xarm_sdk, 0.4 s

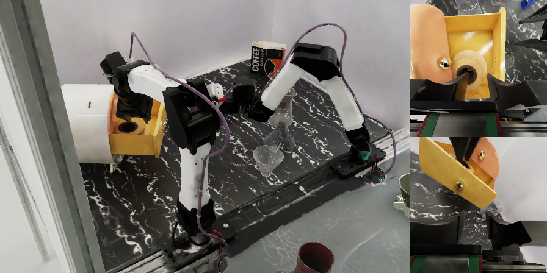R 380 115 139, 39 92 4, 75 -34 57, 53. L 372 285 190, 52 -40 -75, -62 -79 -1, 46. Camera -616 690 938, 66 -43 -62, -54 -84 0
right.set_servo_cartesian([379.5, 115.3, 139.3, 85.8, -55.4, 160.6])
right.set_gripper_position(510)
left.set_servo_cartesian([372.4, 285.0, 190.1, -179.4, -41.4, -38.6])
left.set_gripper_position(442)

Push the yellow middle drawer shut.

right.set_servo_cartesian([336.4, 151.0, 148.6, 82.5, -63.0, 157.7])
right.set_gripper_position(527)
left.set_servo_cartesian([333.3, 286.8, 218.7, -189.2, -40.0, -30.0])
left.set_gripper_position(474)
